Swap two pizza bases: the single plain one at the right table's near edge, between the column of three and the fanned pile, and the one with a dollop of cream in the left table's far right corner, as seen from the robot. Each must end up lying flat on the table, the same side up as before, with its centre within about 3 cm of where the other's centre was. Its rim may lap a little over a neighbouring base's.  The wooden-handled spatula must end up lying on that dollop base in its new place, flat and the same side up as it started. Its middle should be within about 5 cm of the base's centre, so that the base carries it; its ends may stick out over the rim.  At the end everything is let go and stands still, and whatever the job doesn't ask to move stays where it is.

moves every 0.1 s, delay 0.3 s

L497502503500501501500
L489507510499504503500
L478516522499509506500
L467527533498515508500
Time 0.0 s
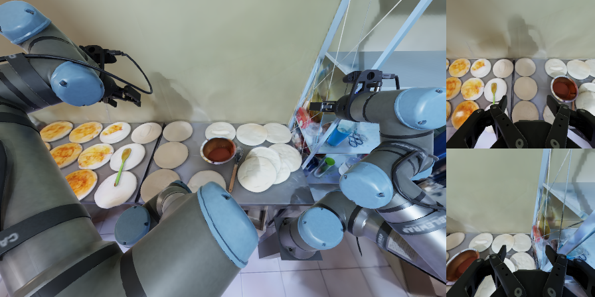C551 R591587372500556583600501499088 L409586372501588547600499500087

L459538542497519511500
L453549548496522513500
L452560553496525514500
L452570554496528515500
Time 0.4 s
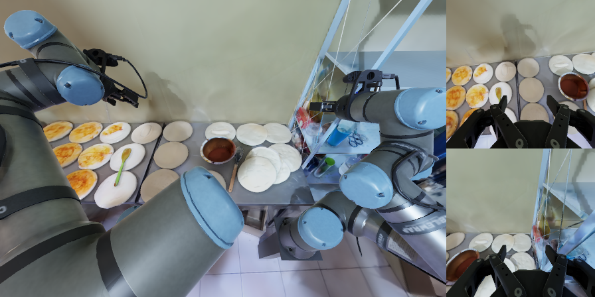C551 R591587372500556583600501499088 L398594382500589545598508484087

L455579553495529516500
L460586549495530516500
L466591543494530516500
L473592536494529515500
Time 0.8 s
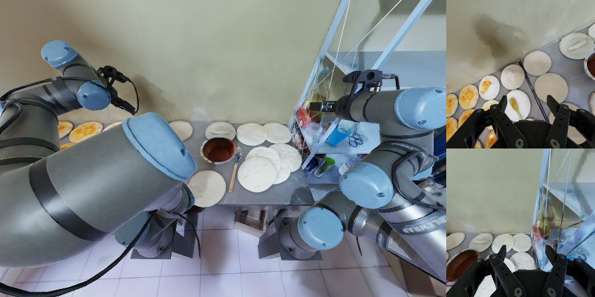C551 R591587372500556583600501499088 L381617401497591541584524452087

L479591530494528515500
L486585523495525513500
L491576516495523511500
L495563510495518509500
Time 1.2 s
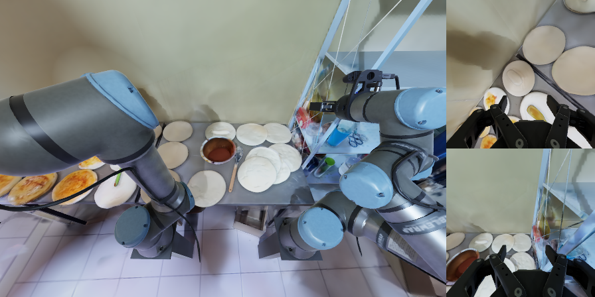C551 R591587372500556583600501499088 L370645414493593537560533427087

L498548506496514506500
L500530503498509504500
L500514501499504501500
L501504501
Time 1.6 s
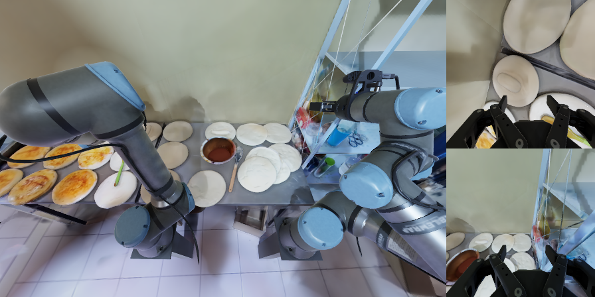C551 R591587372500556583600501499088 L367671420490594533533535412087

hold
hold
hold
hold
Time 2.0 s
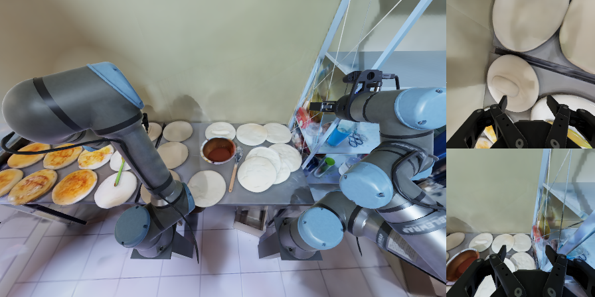C551 R591587372500556583600501499088 L367676420490594533528534410087

L499513504
L498535510500502500500
L498544513
L499530508
L500509503
hold
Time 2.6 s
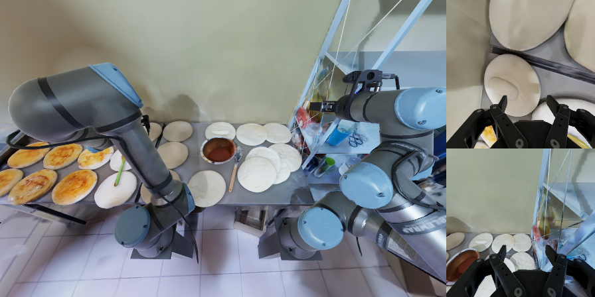C551 R591587372500556583600501499088 L366686423491594533527534410087

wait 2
L500500500
L500501500
L500502500
L500503500
L501504500
L501504500
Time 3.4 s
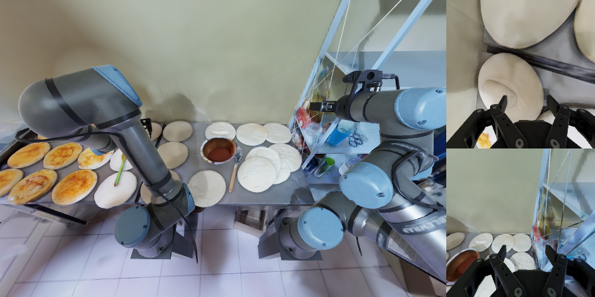C551 R591587372500556583600501499088 L366688424491594533526534410087

L501503499
L500503499
L500503499
L500504500
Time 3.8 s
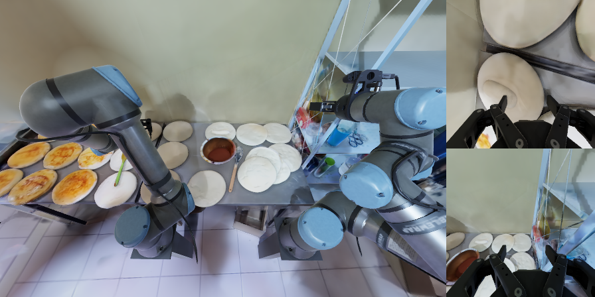C551 R591587372500556583600501499088 L366689424491594533526534410087

L500503500
L500503500
L500503500
L500504500
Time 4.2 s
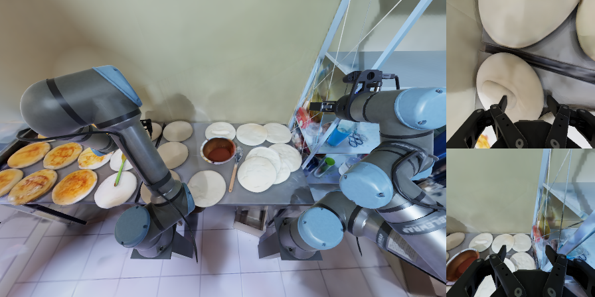C551 R591587372500556583600501499088 L366690424491594533526534410087

L500503499
L500500500
hold
L500499500
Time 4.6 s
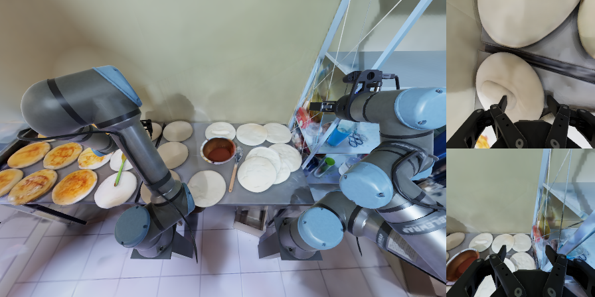C551 R591587372500556583600501499088 L366690424491594533526534410088

L500498500
L499497500
L499497500
L499498500
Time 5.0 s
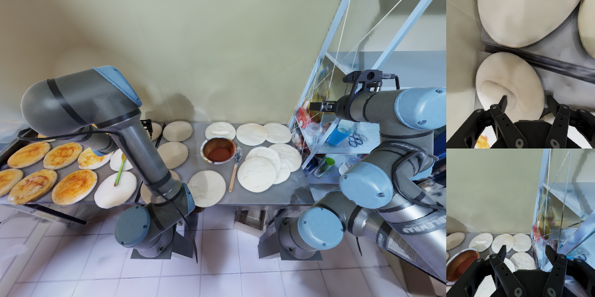C551 R591587372500556583600501499088 L366690424491594533526534410088

L500499501
L500500503
L500500503
L500501502
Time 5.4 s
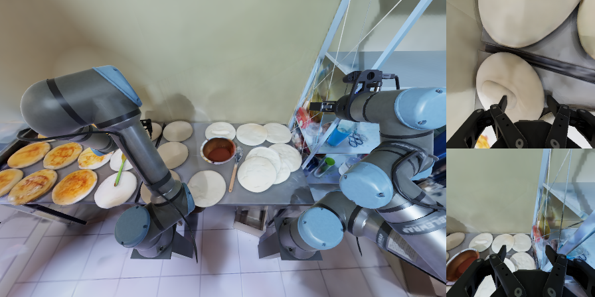C551 R591587372500556583600501499088 L366690424491594533526534410087

hold
hold
hold
hold
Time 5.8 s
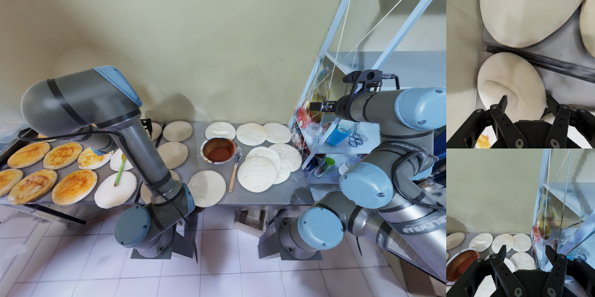C551 R591587372500556583600501499088 L366690425491594533526534410087

L500500501
L500500502
L500500503
L500500502
L499500502
L499500502
L499500503
hold
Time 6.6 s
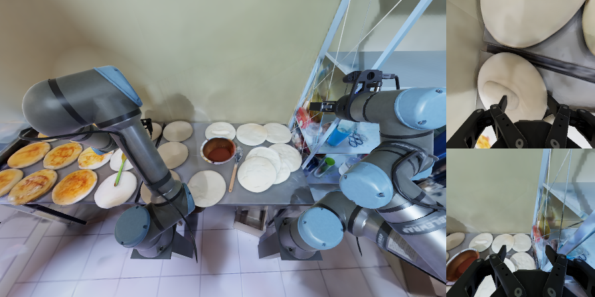C551 R591587372500556583600501499088 L366690426491594533526534410087

L500500502
L499500502
L499500502
hold
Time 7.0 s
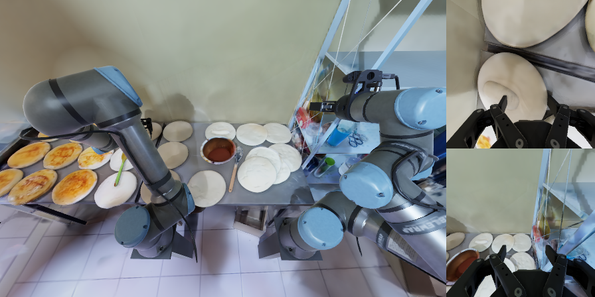C551 R591587372500556583600501499088 L365690427491594533526534410087

L500500502
L499500503
L499500503
hold
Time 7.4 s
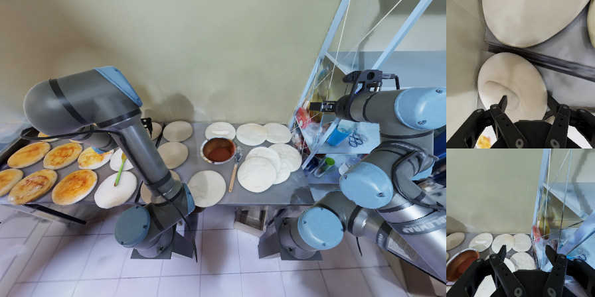C551 R591587372500556583600501499088 L365690427491594533526534410087

L500500501
L500500502
L499500503
L499500502
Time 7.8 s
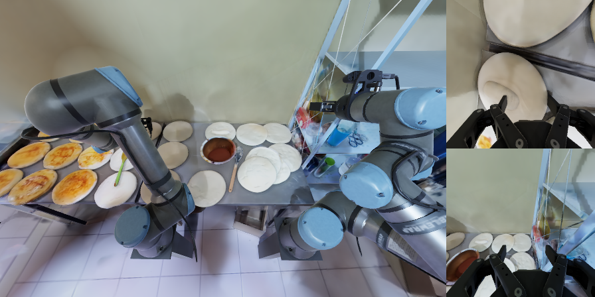C551 R591587372500556583600501499088 L365690428491594533526534410087

L499500502
L500500502
L500500503
L500500502
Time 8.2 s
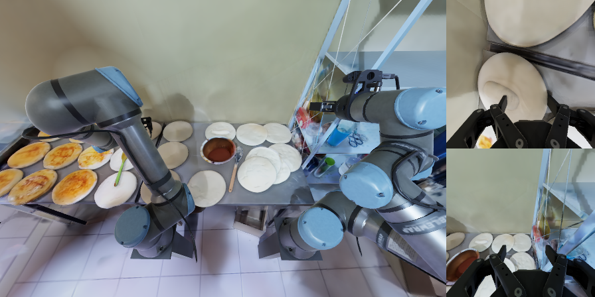C551 R591587372500556583600501499088 L365690429491594533526534410087

L499500502
L499500502
L499500503
L500500500
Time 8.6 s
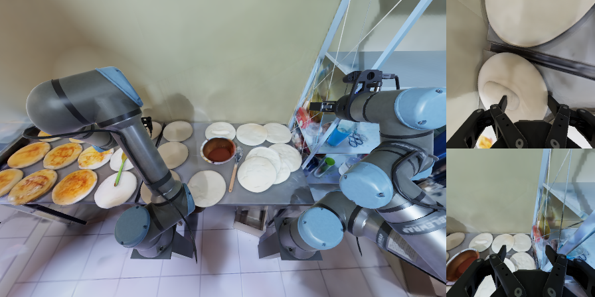C551 R591587372500556583600501499088 L364690429491594532526534410088

hold
L500499499
L500499499
L500498498
L500497498
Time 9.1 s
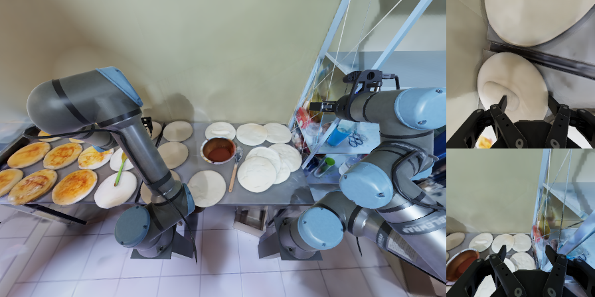C551 R591587372500556583600501499088 L364690430491594532526534410088

L500497498
L500495500
L500494501
L499490502502500501500
L499487503504500501500
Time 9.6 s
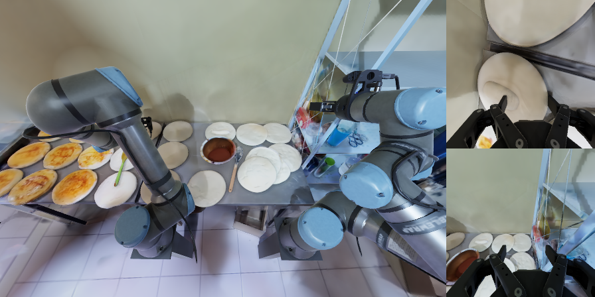C551 R591587372500556583600501499088 L365690429491594532526534410087

L499483503510500503500
L499481502514500504500
L499479502519500505500
L499478501520500506500
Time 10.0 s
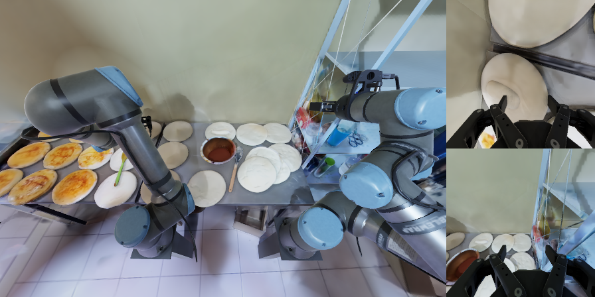C551 R591587372500556583600501499088 L364687430490593536526537411088

L499479501522500506500
L500481499522500506500
L500485499522500505500
L501487498521500506500
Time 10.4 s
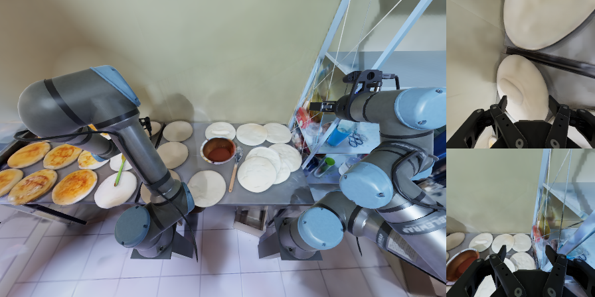C551 R591587372500556583600501499088 L364679430483580557522560423087

L500488498520500506500
L501490497519500505500
L500492497518500504500
L501494497516500504500
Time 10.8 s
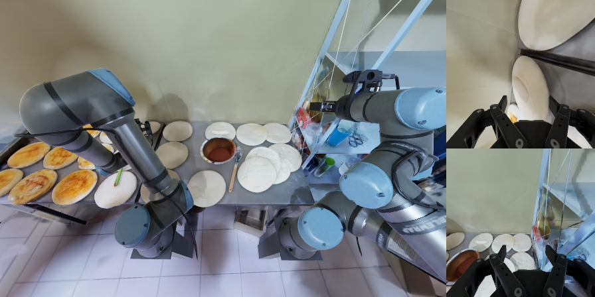C551 R591587372500556583600501499088 L364674430478561576517580442087

L500497498510500503500
L500499498504500501500
hold
hold
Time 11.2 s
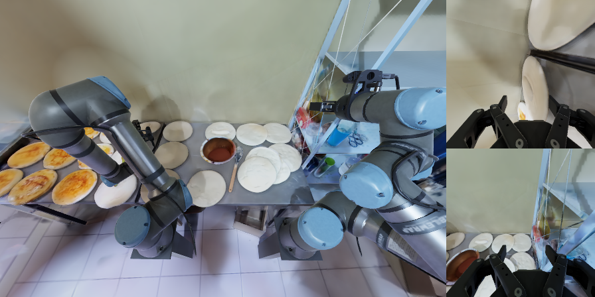C551 R591587372500556583600501499088 L364671429475543587512590459087

hold
hold
L500499500500500500460
L500498501500500500460
L500499501500500500460
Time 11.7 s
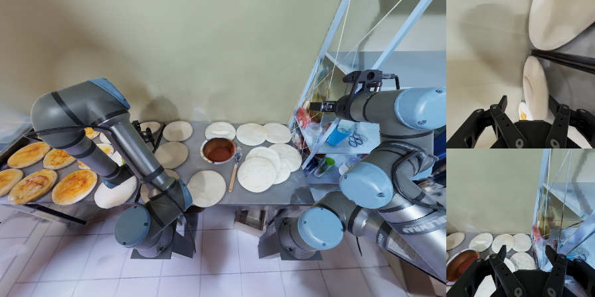C551 R591587372500556583600501499088 L364672429475543587512590459087

L500499501500500501460
L500500501500500501460
L500500501500500500460
L500501501500500500473
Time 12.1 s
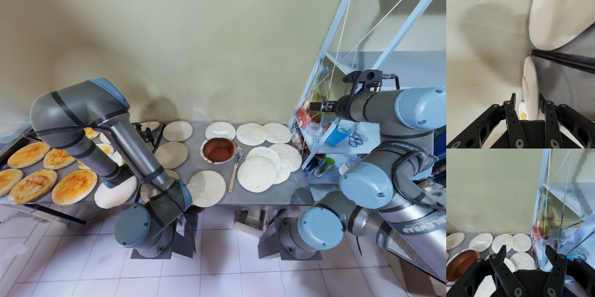C551 R591587372500556583600501499088 L364671429475543587512590459044

L500501500500500500488
L500501500500500500490
L500500500500500500490
L500489493500500500490
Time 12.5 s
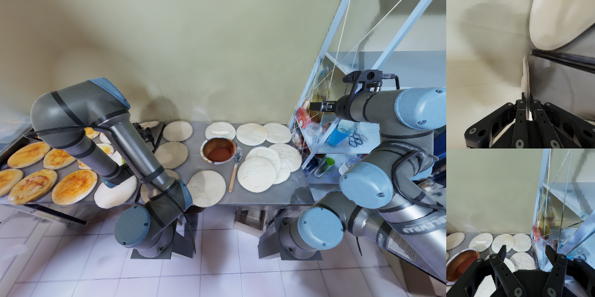C551 R591587372500556583600501499088 L364671430475543587512590459010

L501477486
L498466480500501500490
L495463481501502500490
L482460480501508500490
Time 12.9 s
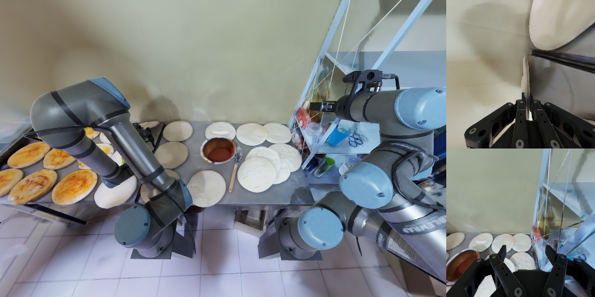C551 R591587372500556583600501499088 L365668427475543587512590459010

L472457479502514500490
L463455478502517500490
L463456480503517500490
L461455480502517500490
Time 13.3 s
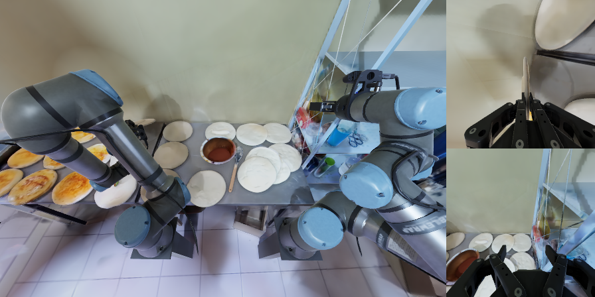C551 R591587372500556583600501499088 L360655420483542589509591458010

L461455480502518501490
L461454479502518501490
L463457481503517501490
L475471487502511500490
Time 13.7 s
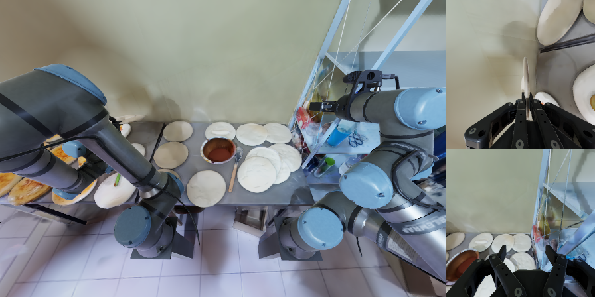C551 R591587372500556583600501499088 L346640413503540591501591459010

L477474488502510500490
L485482492501506500490
L476472488502509501490
L485481491501507501490
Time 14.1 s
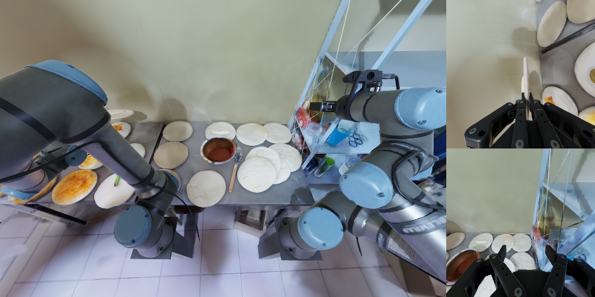C551 R591587372500556583600501499088 L336629407519538590495592462010

L476473488501510501490
L484481491501508500490
L475472487501510501490
L485483491501507500490
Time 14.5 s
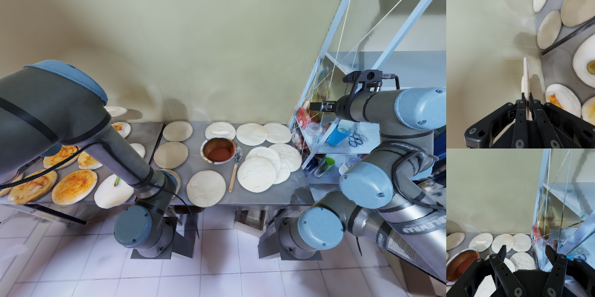C551 R591587372500556583600501499088 L330621404528537589490593464010

L474471486501511501490
L471469484502514499490
L460457479502518500490
L461459479502517500490
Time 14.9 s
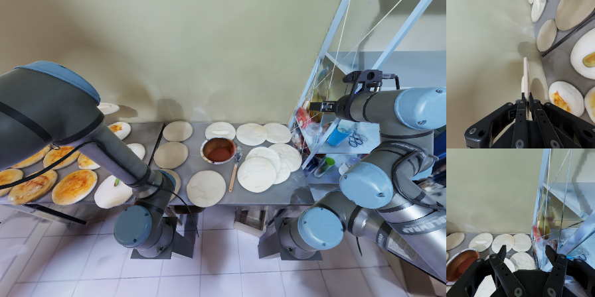C551 R591587372500556583600501499088 L323613400538536585487593466010

L475474486501511500490
L488489493501504500490
hold
hold
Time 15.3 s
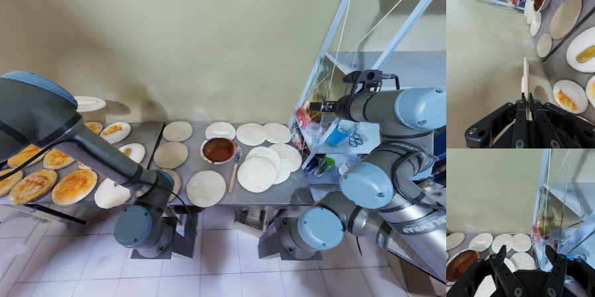C551 R591587372500556583600501499088 L311600393553534578481594472010

hold
hold
R497502502
R488508506498497498500
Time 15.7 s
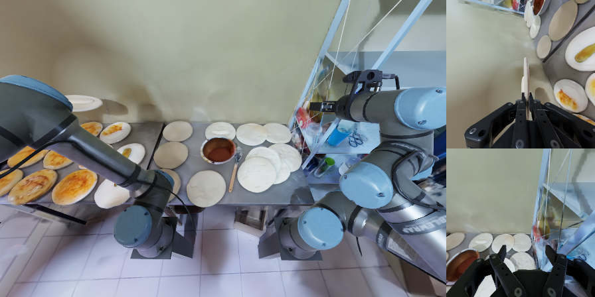C551 R591587372500556583600501499088 L309599393554534577481594472010

R474517512496494496500
R458526516493490494500
R443535518492487492500
R431543517490484489500
R420551513490482486500
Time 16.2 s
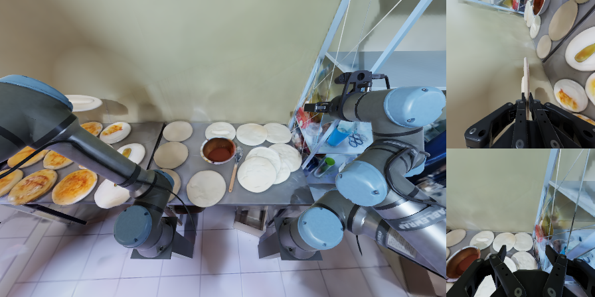C551 R584592376497559581600497505088 L309599392554534577480594472010

R411555506490480484500
R405560496491478482500
R402564484492476480500
R401567472493475478500
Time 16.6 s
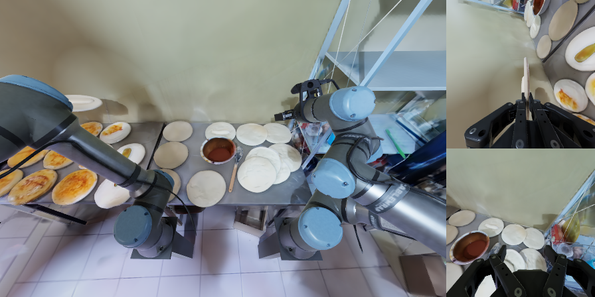C551 R561606380492568573596486524088 L309599392554534577480594472010

R405567461495474477500
R411566451498473476500
R420564443501472477500
R429562437503472477500
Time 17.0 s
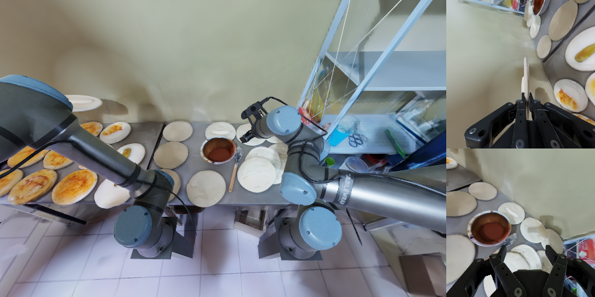C551 R521631372490578562575465556088 L309599392554534577480594472010

R440558434504473478500
R451553434506474479500
R461548436508475481500
R470542441509477484500
